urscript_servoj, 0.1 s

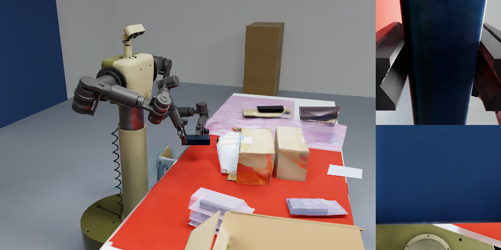R joints -25 111 16 -87 42 104 73, 306 44 133, 33 15 -93, 35 -94 -3, 76. L joints -82 -94 94 -106 -80 77 -10, 360 82 139, 19 -98 -5, 2 -5 100, 34. Camera 949 -1675 896, -32 88 -34, 94 34 0
servoj([-0.4356, 1.9377, 0.2706, -1.5125, 0.7351, 1.8239, 1.2704]) # right
rq_move(6) # right
servoj([-1.4370, -1.6436, 1.6379, -1.8538, -1.3981, 1.3457, -0.1762]) # left
rq_move(144) # left

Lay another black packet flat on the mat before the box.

rq_move(10) # right
rq_move(255) # left
